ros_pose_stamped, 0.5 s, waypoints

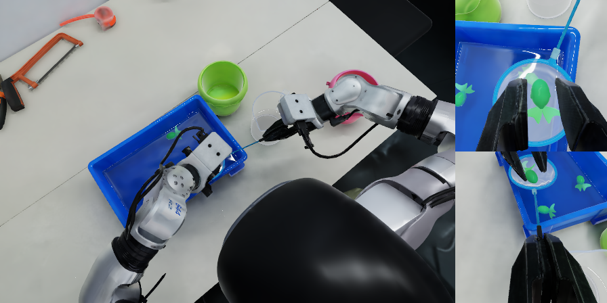R 208 -169 153, 33 75 -57, 92 -40 1, 4. L 253 -58 124, 16 -63 -76, -98 -5 -17, 25. Camera 96 39 726, 24 -21 -95, -66 -75 0
right_pose: {position: {x: 0.2079, y: -0.1692, z: 0.1529}, orientation: {x: -0.739, y: -0.488, z: -0.390, w: 0.253}}
right_gripper: {position: 0.0041}
left_pose: {position: {x: 0.2527, y: -0.0576, z: 0.1241}, orientation: {x: 0.661, y: -0.665, z: 0.300, w: 0.176}}
left_gripper: {position: 0.0253}

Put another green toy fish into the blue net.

right_pose: {position: {x: 0.2079, y: -0.1692, z: 0.1529}, orientation: {x: -0.738, y: -0.488, z: -0.390, w: 0.253}}
right_gripper: {position: 0.0000}
left_pose: {position: {x: 0.2625, y: -0.0070, z: 0.1546}, orientation: {x: 0.703, y: -0.657, z: 0.218, w: 0.168}}
left_gripper: {position: 0.0308}
